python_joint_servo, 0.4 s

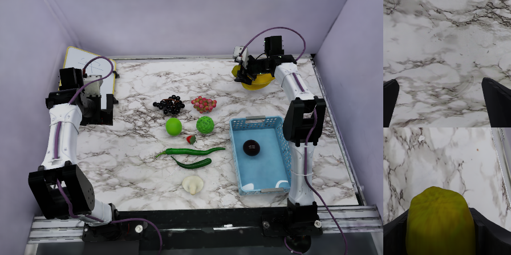R joints 4 141 129 -39 -45 -65, 592 -169 111, 39 74 -55, 91 -24 33, 54. L joints 10 87 80 -56 6 10, 333 356 173, 45 -2 -89, -3 -100 1, 89. Camera -145 47 964, 49 -2 -87, -3 -100 0
right.servo_j([0.066, 2.461, 2.248, -0.686, -0.789, -1.138])
right.gripper.move(0.054)
left.servo_j([0.180, 1.523, 1.390, -0.971, 0.106, 0.175])
left.gripper.move(0.089)

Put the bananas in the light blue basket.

right.servo_j([0.064, 2.457, 2.289, -0.710, -0.792, -1.134])
right.gripper.move(0.013)
